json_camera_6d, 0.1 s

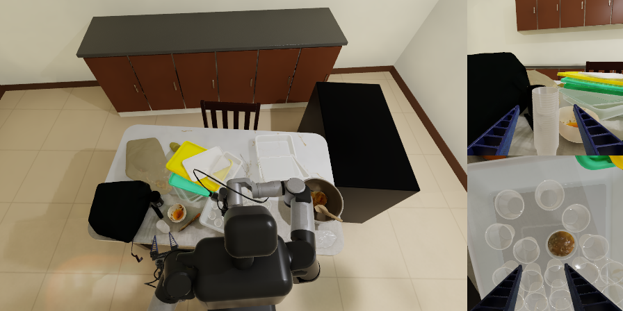R -29 300 1259, -18 45 87, 42 -76 49, 55. L -360 405 1160, -24 -93 27, 97 -21 13, 70. Camera 1330, 0 -52 -85
{"right": {"position": [-0.029, 0.300, 1.259], "rotation": [-0.887, -0.459, 0.053, 0.424, -0.763, 0.487], "gripper": 0.055}, "left": {"position": [-0.360, 0.405, 1.160], "rotation": [0.063, -0.288, -0.956, 0.969, -0.213, 0.128], "gripper": 0.070}}

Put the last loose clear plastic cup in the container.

{"right": {"position": [0.031, 0.325, 1.250], "rotation": [-0.903, -0.420, 0.087, 0.403, -0.763, 0.506], "gripper": 0.055}, "left": {"position": [-0.360, 0.405, 1.160], "rotation": [0.064, -0.288, -0.955, 0.969, -0.213, 0.129], "gripper": 0.070}}
